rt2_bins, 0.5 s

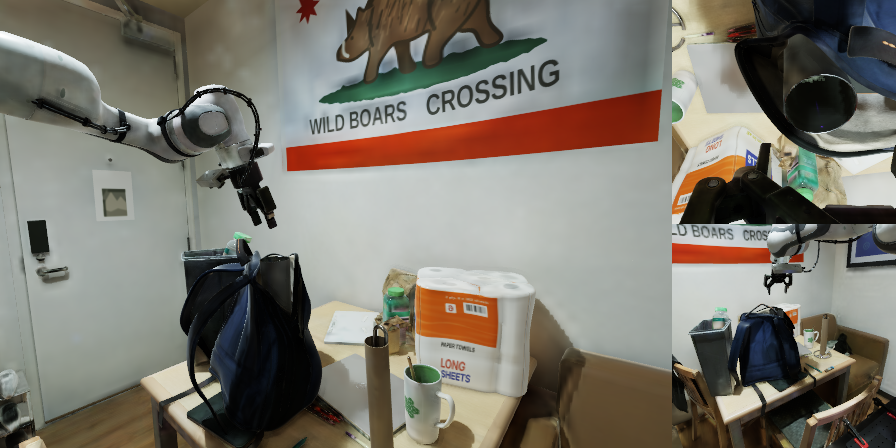R 724 71 478, 33 -7 -94, 21 98 0, 88. Camera 223 -619 574, 74 66 -11, 66 -75 -1

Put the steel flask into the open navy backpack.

1 128 128 128 128 128 128 0
